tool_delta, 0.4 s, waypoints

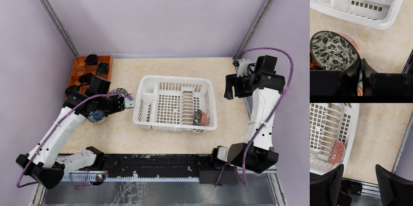R 337 670 418, -14 82 56, 98 5 19, 66. L -194 713 368, 46 82 33, 16 29 -94, 4. Camera 947, -2 87 48, 100 3 0

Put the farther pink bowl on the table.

R500500500500500500501 L423534527485493532496
